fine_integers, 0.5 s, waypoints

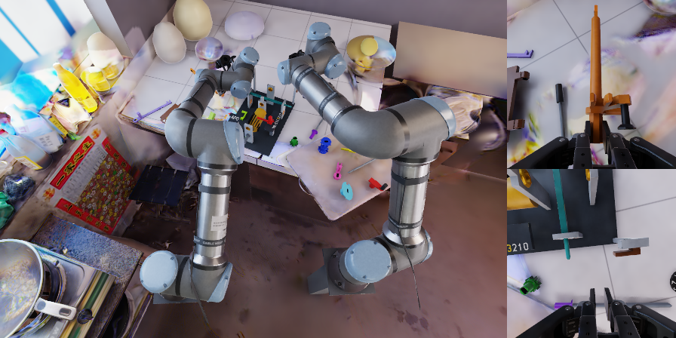R 715 -231 153, 1 -1 -100, 84 -55 1, 15. L 836 154 65, 22 47 -85, 65 -72 -23, 18. Camera -122 18 1068, 47 0 -89, -4 -100 -2
71529,-23110,15320,27527,14928,81,1534,83561,15370,6532,-25468,-8923,-5304,1823

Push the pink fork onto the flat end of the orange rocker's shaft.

71533,-23119,15305,27528,14925,79,1595,85220,17441,7217,-26803,-3863,-7089,1
